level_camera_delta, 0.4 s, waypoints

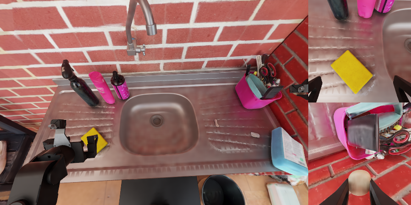R 552 389 277, 15 86 49, 0 -49 87, 27. L -266 446 115, -4 74 67, 100 -1 6, 99. Base. Camera 598, -1 86 51, 100 1 0

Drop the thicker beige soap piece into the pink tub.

R508524540501500500489 L500500500 B500500500
